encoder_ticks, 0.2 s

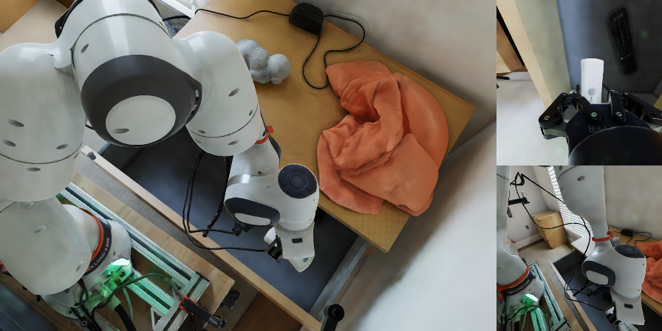R joints -12 35 -27 -143 29 173 31, 264 -360 -58, -14 -15 -98, 99 -11 -13, 55. Camera 98 -351 938, 27 19 -94, 57 -82 0
1907,2449,1736,426,2379,4013,2402,55

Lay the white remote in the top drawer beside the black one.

1612,2586,1968,554,2416,4072,2291,15
